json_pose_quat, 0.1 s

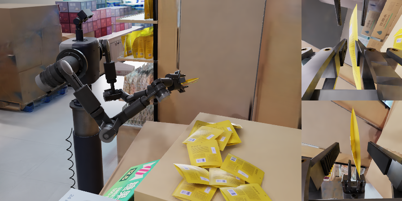R 624 -14 469, 43 88 -22, 28 -36 -89, 59. L 575 44 431, 90 -24 37, 27 -37 -89, 16. Camera 615 -1772 988, -10 93 -34, 99 11 0
{"right": {"position": [0.624, -0.014, 0.469], "rotation": [0.568, -0.780, 0.015, -0.262], "gripper": 0.059}, "left": {"position": [0.575, 0.044, 0.431], "rotation": [0.405, -0.401, 0.391, -0.723], "gripper": 0.016}}

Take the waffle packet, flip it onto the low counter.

{"right": {"position": [0.626, -0.009, 0.468], "rotation": [0.568, -0.780, 0.014, -0.262]}, "left": {"gripper": 0.012}}
